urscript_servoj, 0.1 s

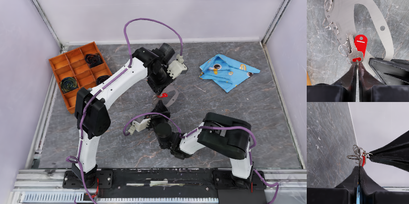R joints 67 111 38 67 48 -71, 292 13 123, 94 34 -7, 15 -21 96, 2. L joints -41 119 115 -68 6 18, 331 11 152, 16 -29 -94, -86 -51 1, 2. Camera -164 2 955, 49 4 -87, 1 -100 -4
servoj([1.1679, 1.9408, 0.6642, 1.1697, 0.8293, -1.2432]) # right
rq_move(250) # right
servoj([-0.7127, 2.0789, 2.0146, -1.1839, 0.1080, 0.3127]) # left
rq_move(249) # left

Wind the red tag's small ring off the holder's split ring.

servoj([1.1751, 1.9990, 0.6506, 1.3084, 0.8217, -1.4549]) # right
rq_move(255) # right
servoj([-0.7243, 2.1771, 2.1872, -1.3425, 0.0733, 0.3010]) # left
rq_move(255) # left
